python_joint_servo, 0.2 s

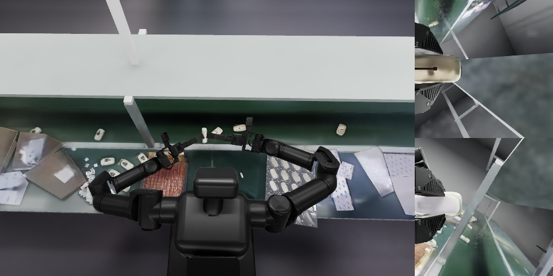R joints 107 -117 -83 -113 -124 8 32, 415 23 259, 14 99 2, 51 -5 -86, 27. L joints -28 66 -61 -116 116 -2 -40, 411 57 255, 37 -89 28, -52 5 86, 44. Camera -163 8 1363, 45 2 -89, 2 -100 -1
right.servo_j([1.871, -2.050, -1.450, -1.975, -2.172, 0.136, 0.565])
right.gripper.move(0.027)
left.servo_j([-0.481, 1.160, -1.065, -2.017, 2.019, -0.034, -0.691])
left.gripper.move(0.044)

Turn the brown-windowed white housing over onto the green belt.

right.gripper.move(0.000)
left.servo_j([-0.482, 1.161, -1.063, -2.016, 2.020, -0.030, -0.692])
left.gripper.move(0.000)
